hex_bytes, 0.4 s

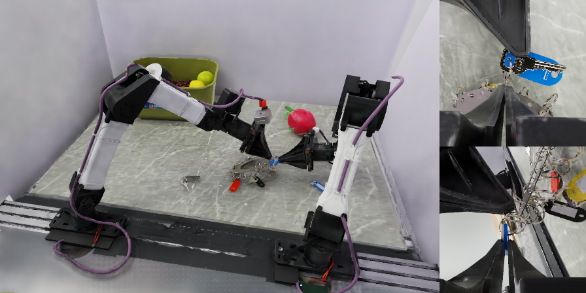R 193 607 701, -94 21 27, 19 97 -13, 4. L 151 606 719, 89 35 -28, -30 0 -95, 2. Camera 705, 0 62 78, 100 0 0

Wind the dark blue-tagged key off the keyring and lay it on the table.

8587F380C81C7F0831FFF80A7F97FC76C7F582AFFF
